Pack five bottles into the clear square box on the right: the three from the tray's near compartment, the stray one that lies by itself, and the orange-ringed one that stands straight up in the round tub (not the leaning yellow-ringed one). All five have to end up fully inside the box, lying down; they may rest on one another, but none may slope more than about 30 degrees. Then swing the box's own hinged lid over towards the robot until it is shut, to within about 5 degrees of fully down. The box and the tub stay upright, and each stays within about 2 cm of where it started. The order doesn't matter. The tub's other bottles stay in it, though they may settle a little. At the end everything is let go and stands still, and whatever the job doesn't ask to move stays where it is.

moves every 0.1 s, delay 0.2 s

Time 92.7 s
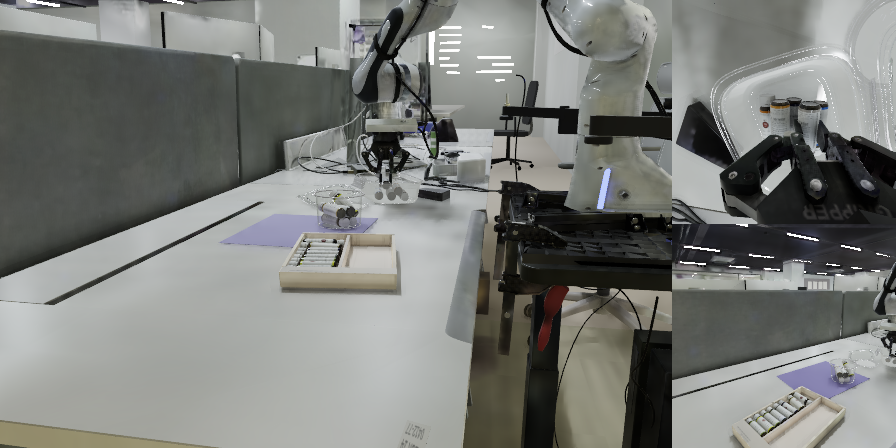C511 R533564714502600500400502501023e576433625

hold
R501498500
R501498499
R501498498
R500498498
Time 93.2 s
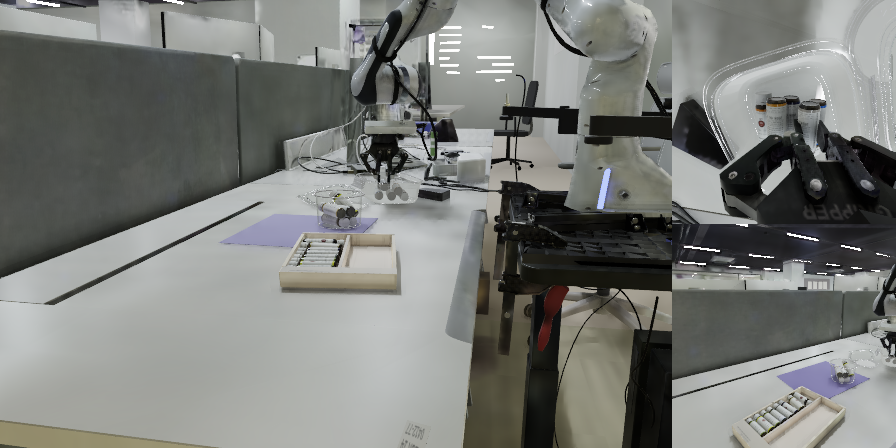C511 R533565715501600500400501500023e576434626

R500498498
R500498498
R501498498
R501498498
R501498498499500500514
R501498498499500500512
R501491498499500500512
R501483498499500500506
R500471496
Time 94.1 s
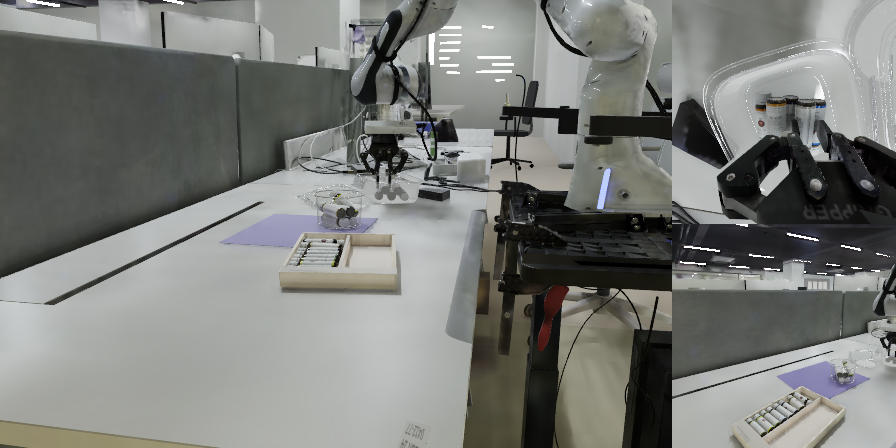C511 R532565715501600500400501500035e576433626

R501462493
R501462488501493496511
R502466485504486492511
R503474480506480488508
R502481478507477486500
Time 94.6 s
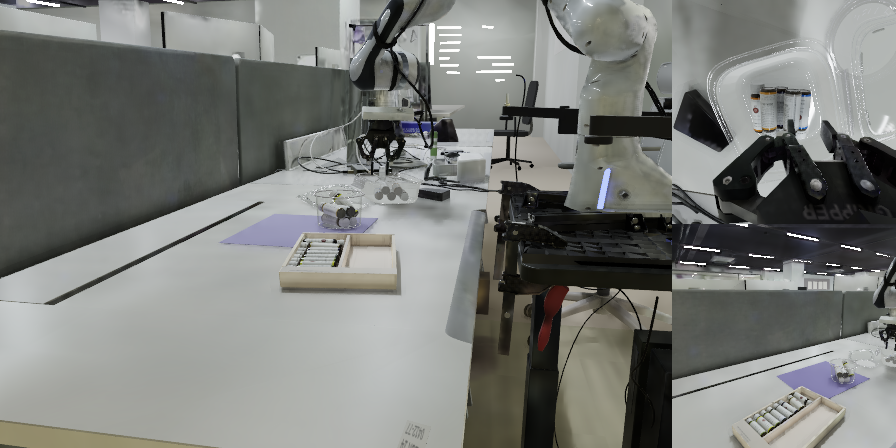C511 R529555716498600502400498497042e577429624

R502485478508476486500
R502487480509475486500
R501488482510475487500
R500489483511474487500
R498491483511474488500
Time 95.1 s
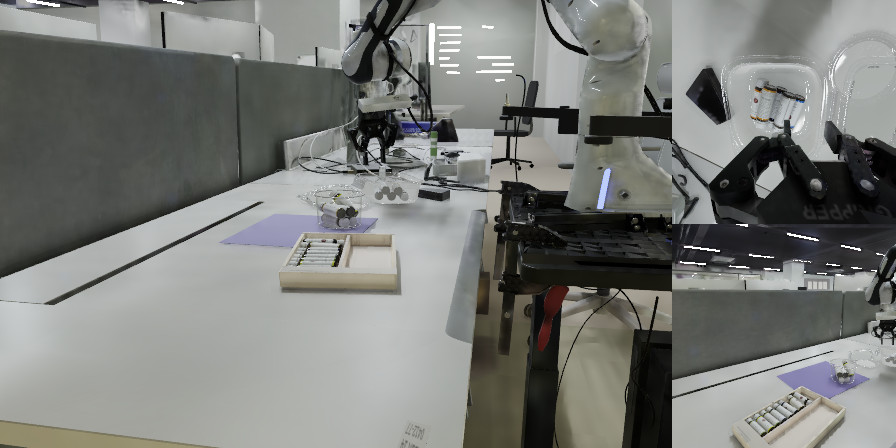C511 R526548709509599511405512470046e575423615

R498492483511474488500
R497494483511474488500
R496495483511474488500
R495495483511474488500
R495495483511474489500
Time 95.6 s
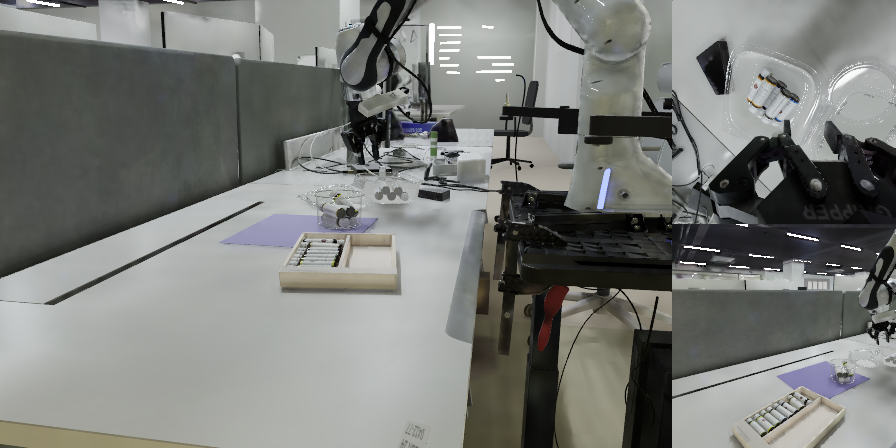C511 R521546702517594528424531443046e572420606

R494495483510474489500
R494495483510473489500
R493495484510473489500
R493495484510473489500
R492498484510474489500
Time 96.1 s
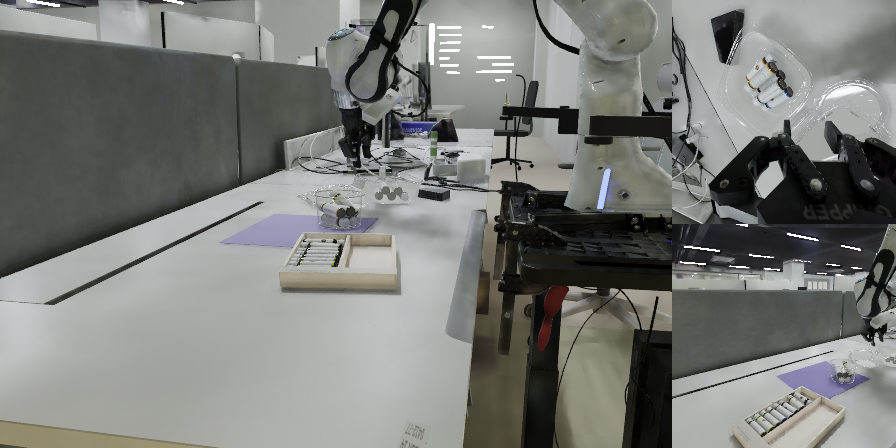C511 R517546696517588544450547427046e569420597

R492500484511474489500
R491504486511473489500
R491508488511473489500
R491512490511473489500
R491515492511474489500
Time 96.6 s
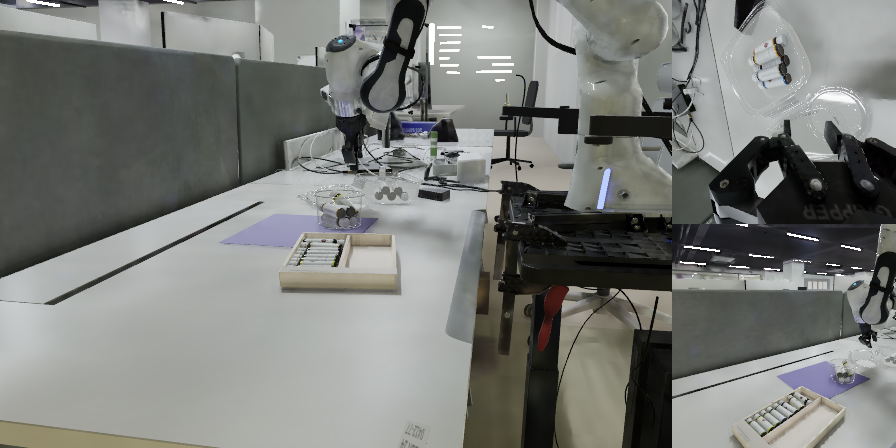C511 R513546689512581557479558421046e567420588

R491517494512474490500
R491518496512474490500
R492523498510481493500
R492528499507488495500
R493529501505493498500
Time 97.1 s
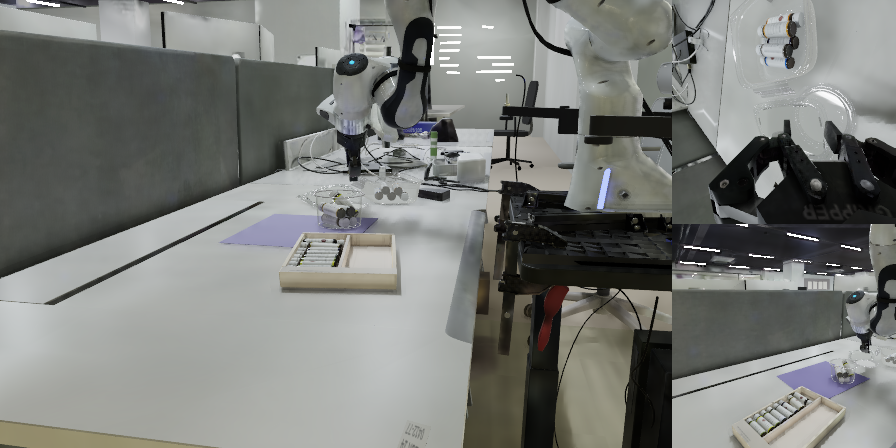C511 R510553684501574568514567427046e560428578

R492527504504496500500
R491517507504497501500
R490512511504498501500
R489510513504498501500
R488508516503499502500
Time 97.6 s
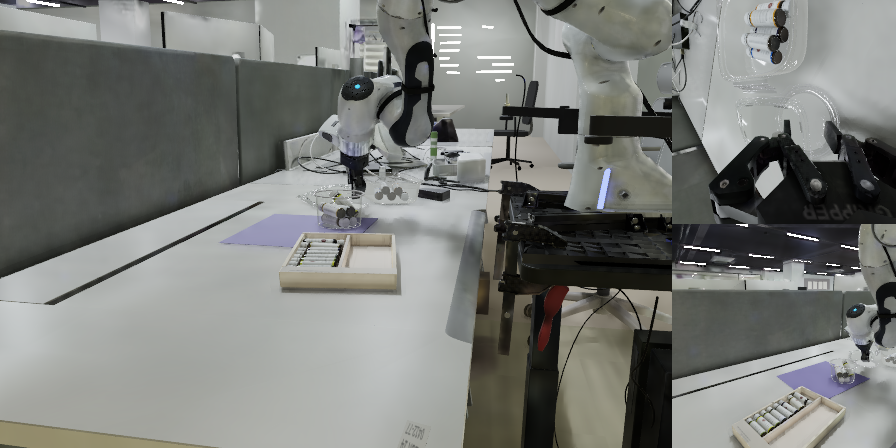C511 R511563683500573569520567429046e555437575

R489507517503499502500
R489506517502499502500
R490506517
R489505516
R489505514
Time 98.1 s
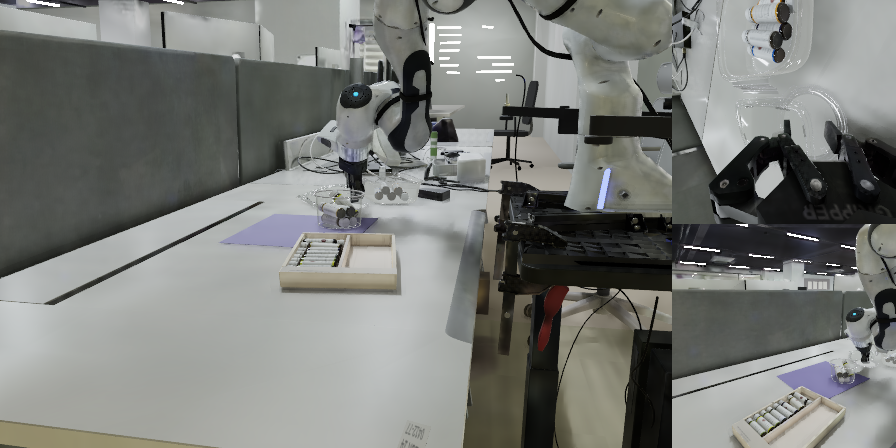C511 R510565686500571570520569430046e553441576

R489505512
R490505509
R491504506
R491504504
R491504503
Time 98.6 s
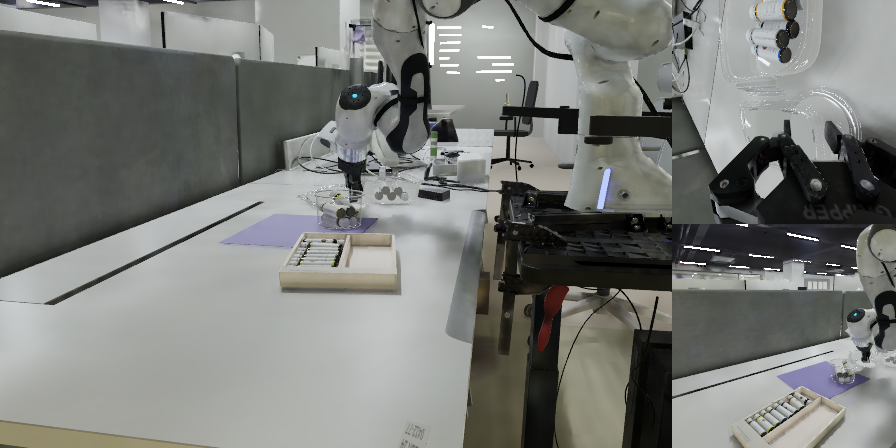C511 R510565690500571571519569430046e552443578

R491503503
R492503503
R493503503
R496503503
R498502502
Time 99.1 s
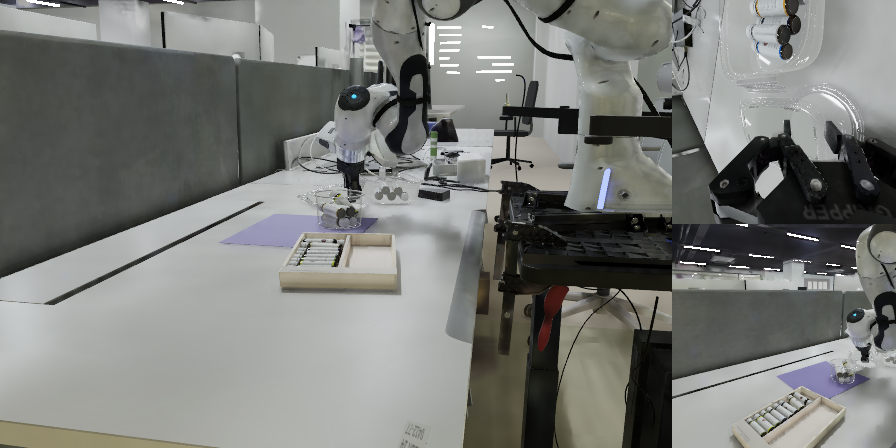C511 R508566690499571571520569431046e552444579

hold
hold
hold
hold
R500498499
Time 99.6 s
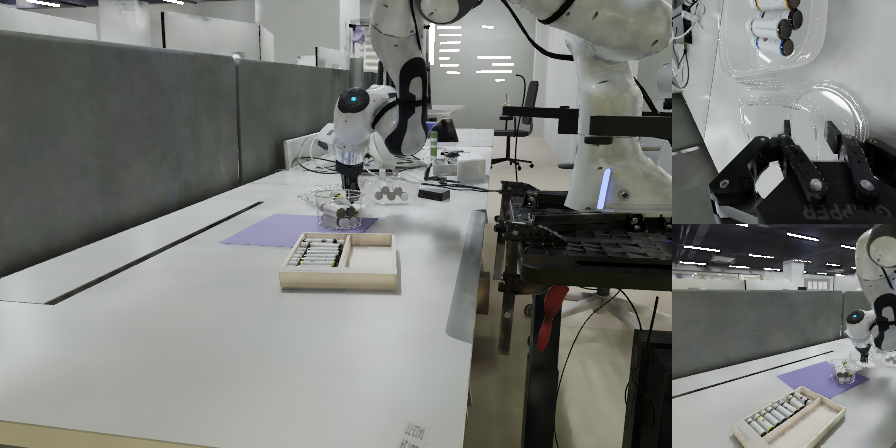C511 R508567691498571571520570431046e552445579

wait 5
R500498500
R500498501
R500498501500501501500
R500497501
R501494500500507507500
R501490500500513513500
R502487499500518517500
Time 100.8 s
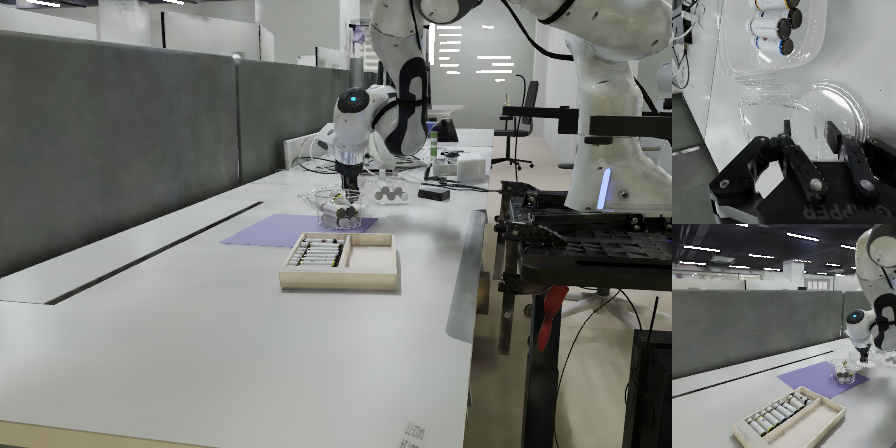C511 R507567691498571571518570431046e552445579

R503485497500520519500
R506484494499521520500
R508483492499521520500
R510482492499521520500
R511482492499521521500
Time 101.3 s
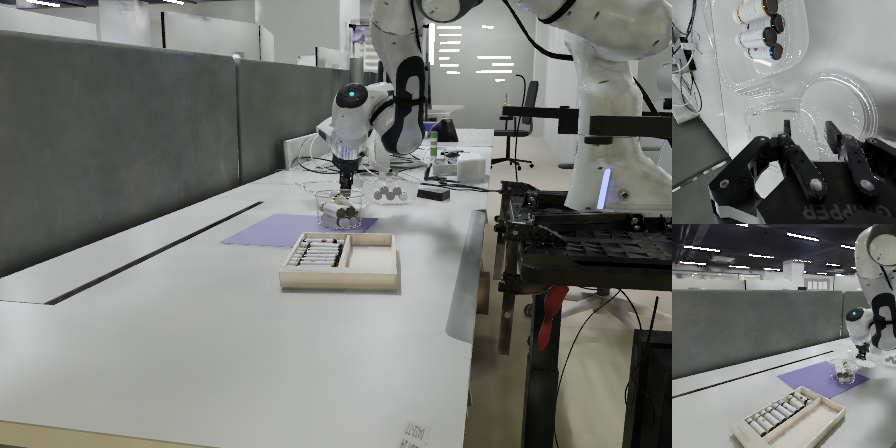C511 R506563691498570571486570430046e552444577

R511482492499522521500
R512482492499522521500
R512481492499521520495
R512480492498521520495
R513478492498521521494
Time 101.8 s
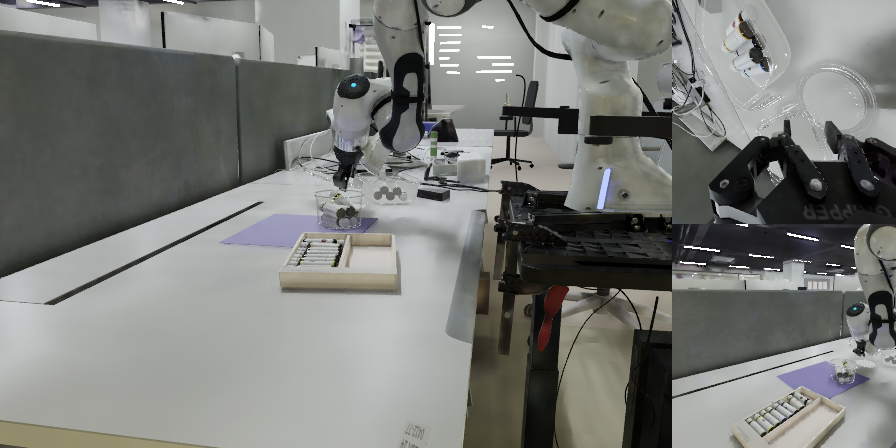C511 R507557690498570572452562438044e553441573

R514477493498521521500
R515476494499521521495
R516476494499521521500
R517476495499521521495
R517477496498521521500
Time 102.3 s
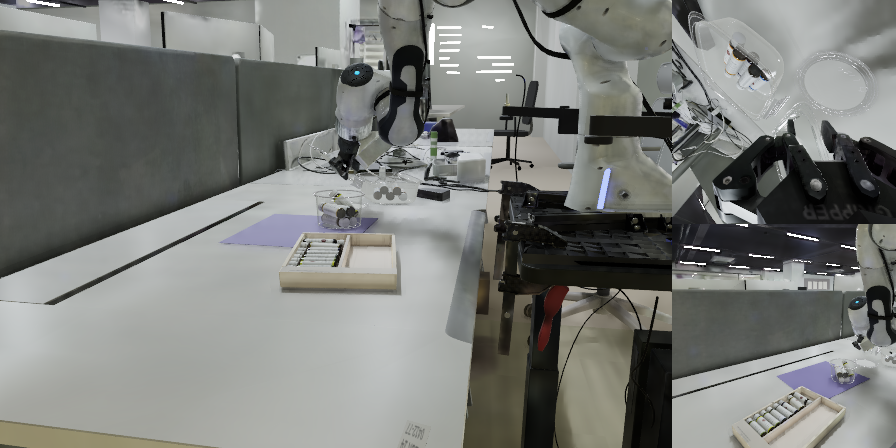C511 R509550690498570572424546454035e555437569

R519477499498521521500
R520478501498521521500
R522479503498521521500
R524480504498521521500
R525483504499521521500
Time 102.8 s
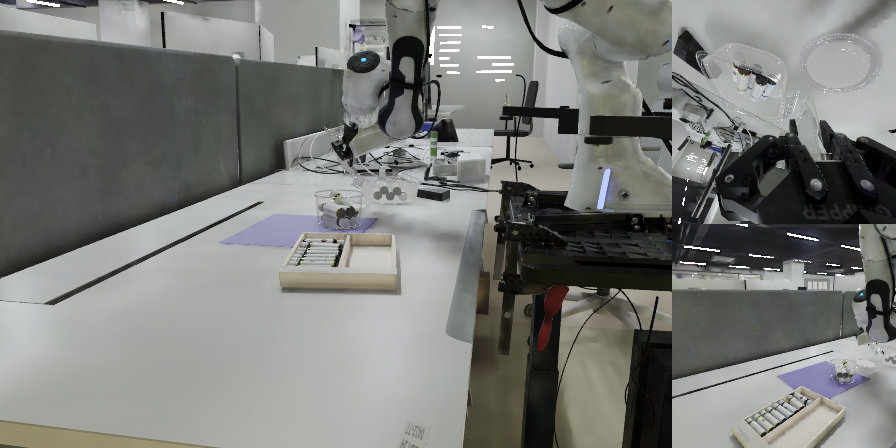C511 R514543691499570571406524475033e557434567

R526485504499521521500
R528489505499521522500
R529492505499520522500
R530496506499520522500
R531498507499520521500
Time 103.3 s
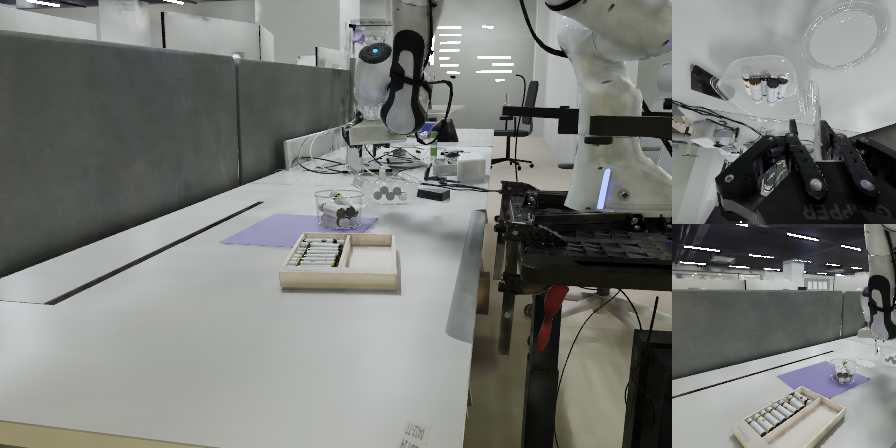C511 R521540695499570571400501498033e558431567

R529501507498521522505
R527504507498521522505
R524506506498520522500
R522507505498520522500
R521508505498520522500
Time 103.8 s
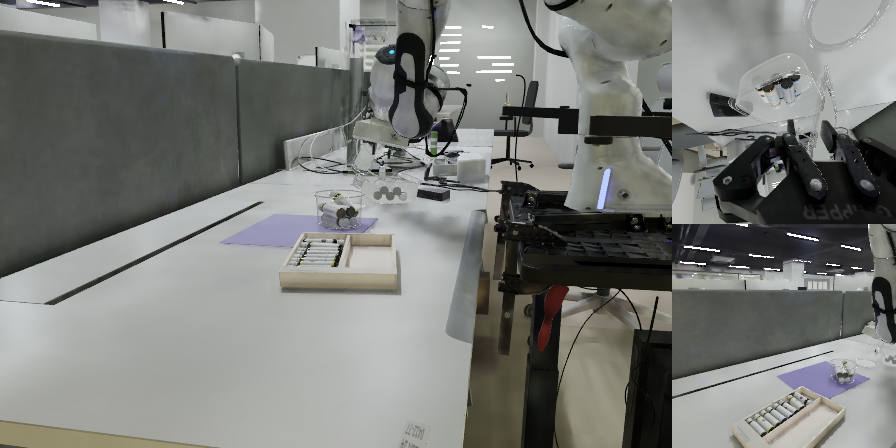C511 R531540698500570571406476523037e558431570

R520508505499521523500
R519508504499521523500
R519509504499521522500
R518509504499521522500
R518509504499521522500
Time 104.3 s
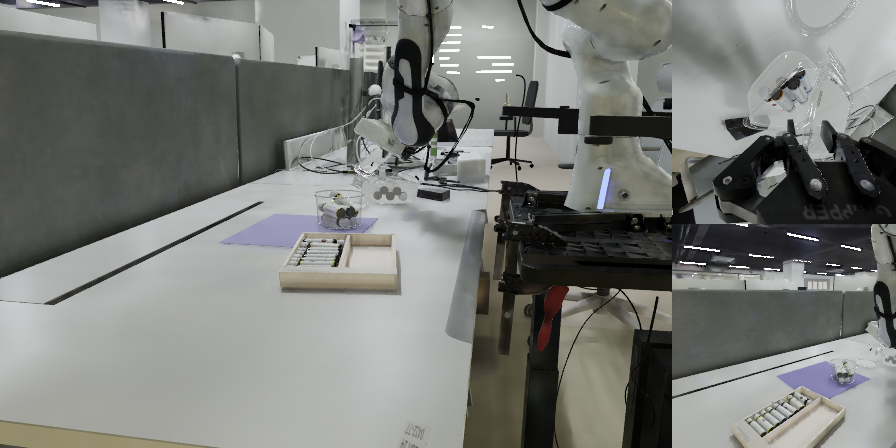C511 R538545701499571571426452547037e557432577

R516509504499520521500
R515509504499520521500
R511505501500514515500
R508502498500509510500
R506499494500505505500
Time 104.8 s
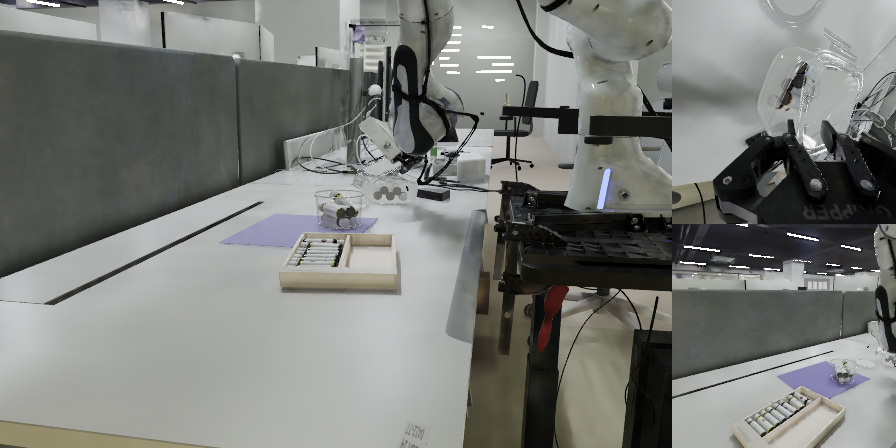C511 R542550703499571570450439561037e557433582

R506498490500503503500
R508497485
R511495480
R514488475
R515481472
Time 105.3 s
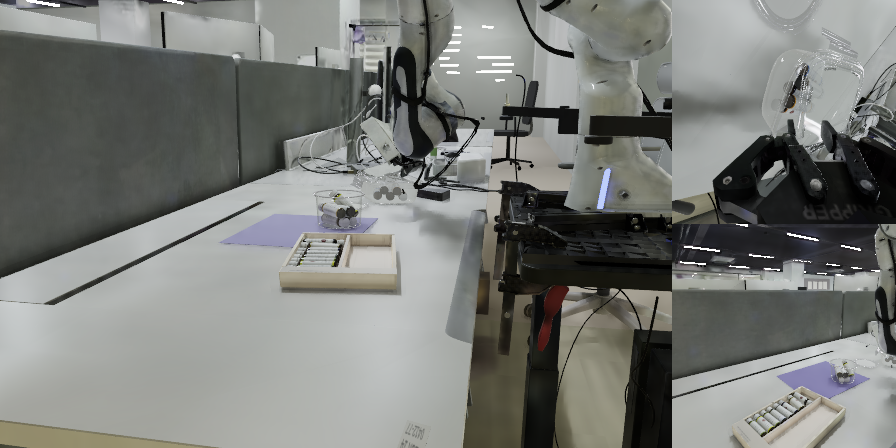C511 R543551701498571570456436563037e557432582

R516467472500502501540
R517454473500501500540
R517442475500501500540
R518436476498501499538
R517454479496501499528
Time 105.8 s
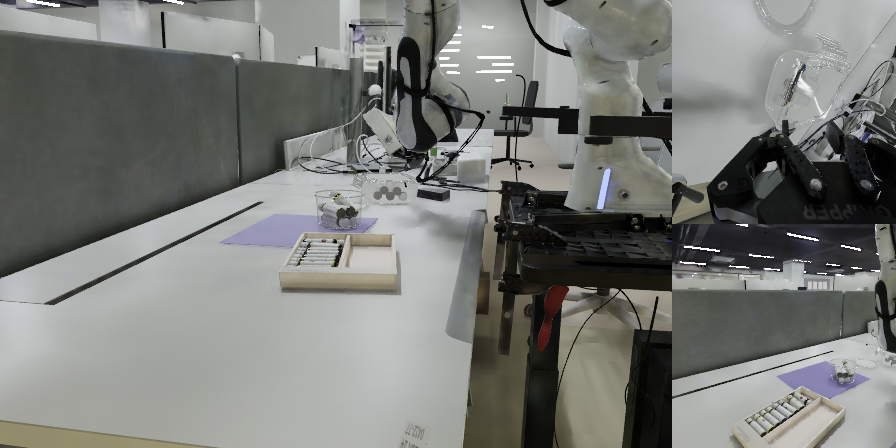C511 R544541694497569573457433561059e561427574

R515474482495501499519
R514492487496501499510
R514498493497501498500
R512498497
R509497497
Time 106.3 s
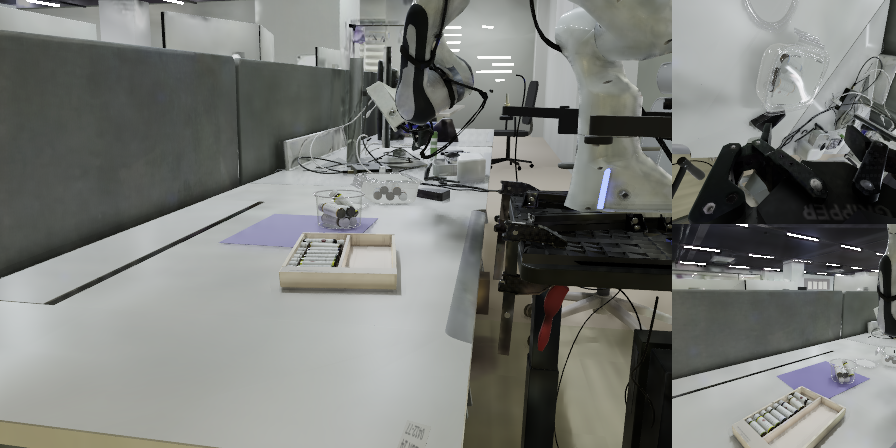C511 R546530690497570572458434562088e567418565

R506497497
R503497497
R501498497
hold
hold
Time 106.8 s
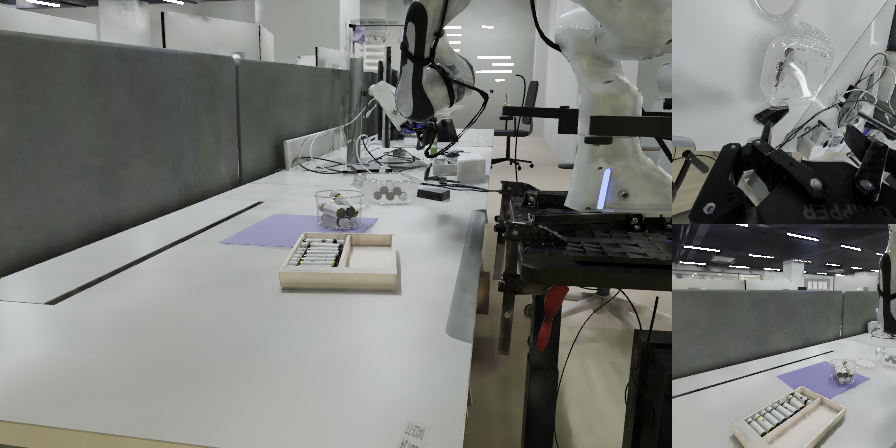C511 R548530689499571571458436564088e568418565

hold
hold
hold
hold
hold
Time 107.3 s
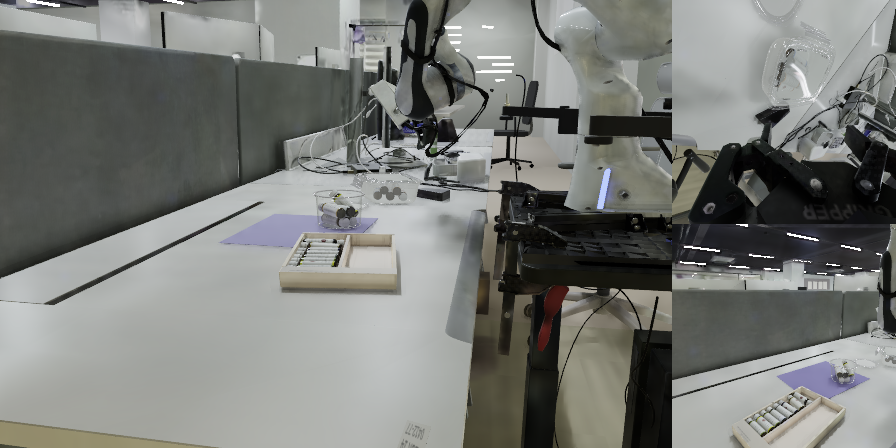C511 R548529689499571570457436564088e569417564

hold
hold
hold
hold
hold
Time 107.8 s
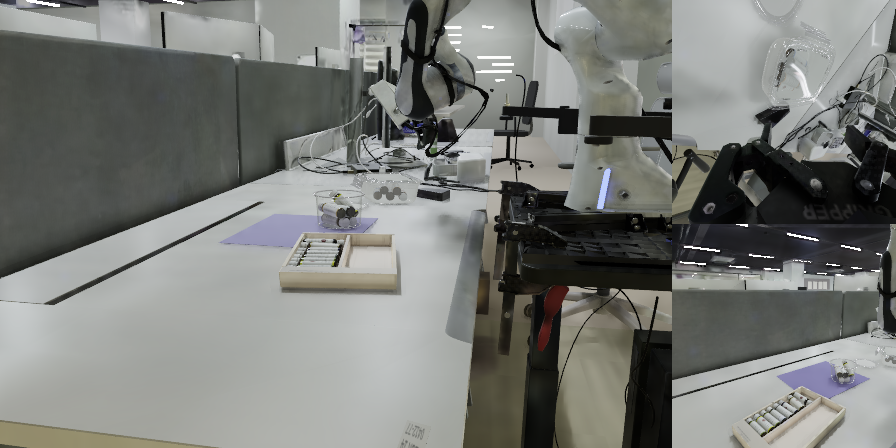C511 R548529689499571570457436564088e569417564

hold
hold
hold
hold
hold
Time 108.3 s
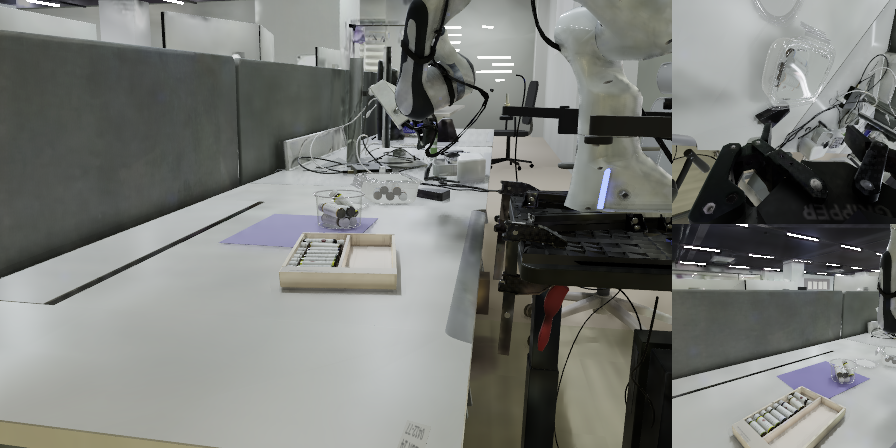C511 R548529689499571570457436564088e569417564

done
